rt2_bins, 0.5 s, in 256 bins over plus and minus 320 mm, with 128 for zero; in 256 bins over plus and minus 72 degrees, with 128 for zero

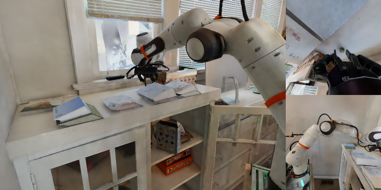R 712 -363 40, 13 -38 -92, 93 38 -2, 46. Camera 127 547 277, 55 -79 -27, -82 -57 -3

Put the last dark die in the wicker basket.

0 128 127 126 128 128 128 132
